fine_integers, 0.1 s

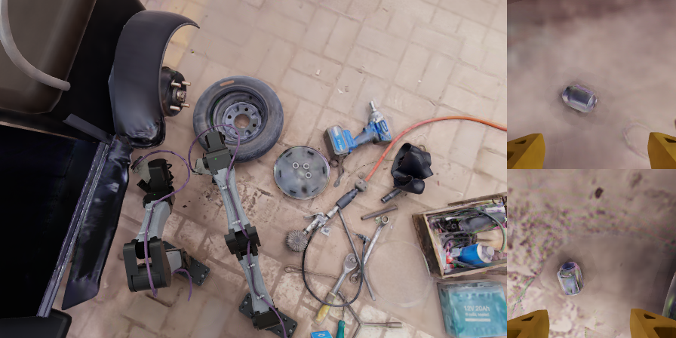R 343 202 65, -2 4 -100, 91 41 0, 42. L 210 431 65, 15 67 -73, 97 -23 -1, 55. Camera 197 -24 1295, 17 12 -98, 50 -86 -1
34293,20207,6495,-16885,-25989,-375,4230,21025,43109,6522,-20043,-15812,-7801,5528

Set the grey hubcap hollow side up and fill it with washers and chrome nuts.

34102,20028,5829,-16533,-26346,-384,4268,20857,43778,5875,-20321,-15251,-8283,5497
